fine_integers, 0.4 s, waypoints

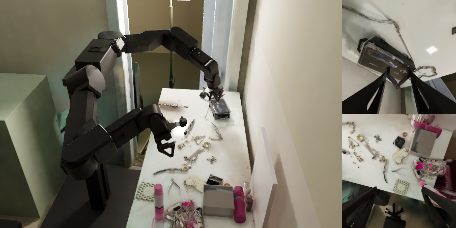R 358 -338 237, 32 9 -94, 25 -97 0, 99. L 562 286 92, 15 16 -98, -77 63 -2, 54. Camera 455 -1309 1062, -8 82 -56, 100 9 0
35763,-33800,23728,-30269,-3809,-5204,9925,56223,28606,9232,-12574,26474,1143,5366

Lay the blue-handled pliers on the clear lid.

35771,-33803,23739,-30273,-3794,-5231,9919,56192,28949,7842,-11196,27299,1235,1237
